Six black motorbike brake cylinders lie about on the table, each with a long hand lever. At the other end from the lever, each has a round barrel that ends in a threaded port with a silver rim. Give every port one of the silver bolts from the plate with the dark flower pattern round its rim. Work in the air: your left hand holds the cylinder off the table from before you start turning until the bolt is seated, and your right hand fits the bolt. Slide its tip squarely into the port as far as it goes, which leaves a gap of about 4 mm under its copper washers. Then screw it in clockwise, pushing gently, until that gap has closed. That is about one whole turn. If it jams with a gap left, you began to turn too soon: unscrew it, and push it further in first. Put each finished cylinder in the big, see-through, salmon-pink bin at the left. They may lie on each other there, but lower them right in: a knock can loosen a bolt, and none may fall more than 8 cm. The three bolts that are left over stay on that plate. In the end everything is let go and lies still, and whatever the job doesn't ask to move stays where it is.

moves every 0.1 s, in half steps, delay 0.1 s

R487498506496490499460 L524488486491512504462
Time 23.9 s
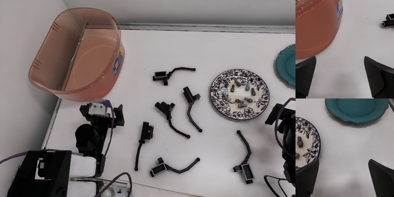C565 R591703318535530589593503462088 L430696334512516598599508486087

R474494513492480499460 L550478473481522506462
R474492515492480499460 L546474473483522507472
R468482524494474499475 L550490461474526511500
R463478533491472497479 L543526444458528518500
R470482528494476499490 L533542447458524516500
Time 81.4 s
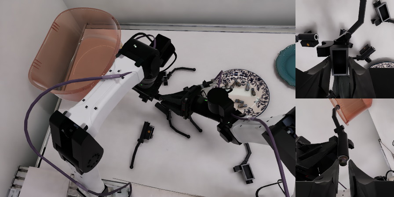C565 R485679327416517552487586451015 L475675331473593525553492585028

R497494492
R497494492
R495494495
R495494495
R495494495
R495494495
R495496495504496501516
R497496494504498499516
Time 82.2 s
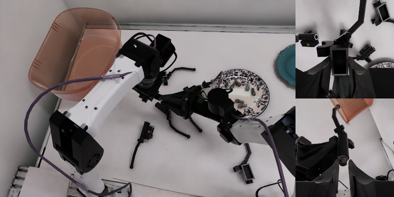C565 R485679327416516552486586451015 L475675331473593525553492585028

R497496494504498499515
R501508504 L490502502
R511514516499508494500 L471504499498496511490
R511516518497510492500 L473506497496496511490
R511516518497508492500 L475504494496496511490
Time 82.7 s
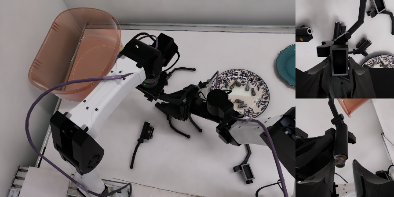C565 R482676324413512548486587452030 L480675331479594527554488583028

R534514506502506487500 L455486508501502514490
R554510496505506485500 L437468522505508515490
R569504486509504484500 L423452534509514519490
R572506485511502480500 L420432539514522520490
R563508489510500476500 L423416534518528521490
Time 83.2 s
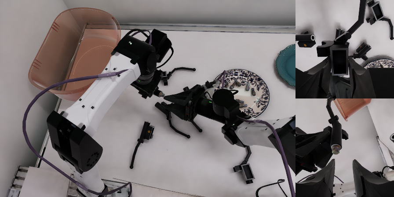C565 R490678324416517551491589455030 L473672336476593529556489582028

R553510492511496474500 L429404525518532523490
R543512488508496476500 L440416515516528520490
R543520490508496474500 L434418518516528520490
R545526492505496471500 L427424523516528521490
R550530495506496466500 L421422533518528523490
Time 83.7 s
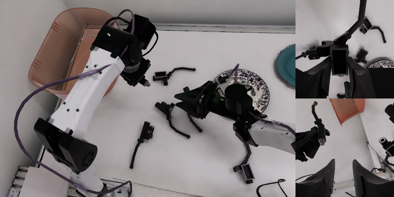C565 R498678325419525553503592462030 L464660340475589539568488572028

R555526498508496464495 L414430544520528523490
R553524499508494464495 L412442554522528520490
R551520501510494464500 L412452565522528518490
R535510500508494474500 L436464552519522515490
R533504502510494476500 L441478553517522515490
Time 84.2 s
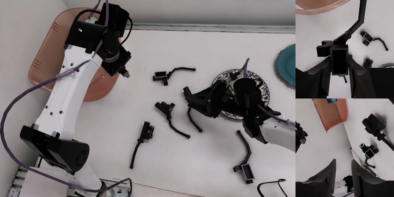C565 R508683326426539554523591465025 L448653349472583548577489563028

R535502504510494476500 L443486557517522513490
R542500509511496474500 L431492565519522513490
R536496510510498478500 L437492558518518509490
R538496509512498477500 L440488560518522509490
R540500509511498474500 L446484563520524509490
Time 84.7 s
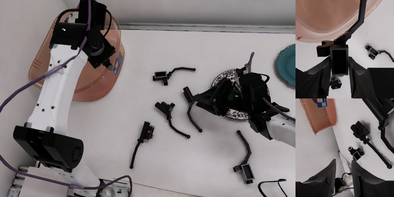C565 R514685327430547553536588470025 L436654357471580553582493557028

R547502514513498471500 L440484572522526508490
R541498515512500476500 L448488562520522509490
R541498515514500475500 L447490565520524509490
R543502513513500473500 L448494570518526509490
R550502515513500469500 L441498578518526509490
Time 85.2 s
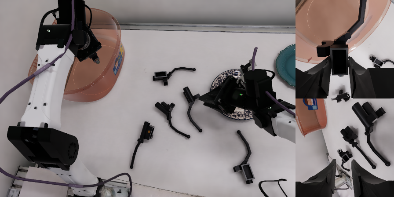C565 R520688328436554554549583475025 L425653366474575561587492548028

R544496516511502474500 L446502571516522509490
R544496516513502473500 L447504577518522509490
R545498514513502473500 L448496581520524511490
R552502515513502469500 L441490588524526510490
R546498518512502476500 L447486579522522510490
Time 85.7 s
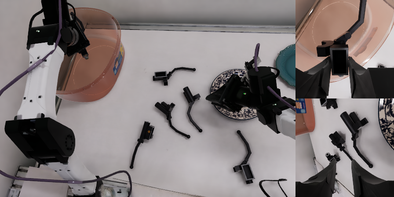C565 R526690329443560557561577480025 L414657373476573564591494541028

R548496520513502473500 L444482583524524510490
R550496519515502471500 L445476587526526510490
R554498519516502467500 L441474592528526511490
R561498522518502462500 L446500583522522508490
R565498523517502460500 L456526571514520508490
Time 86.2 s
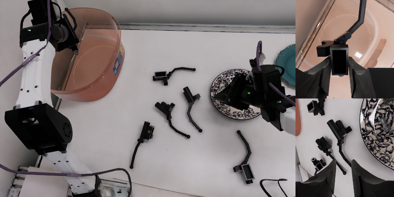C565 R535693331455566560574565485025 L400661384479570568594497533028

R561498522516502465500 L474530558509520504490
R559498522516502467500 L489542549505516503490
R557498520516502467500 L495544540504514501490
R558496520516502467500 L496550535502510500490
R550494515513502471500 L496538531504508501490
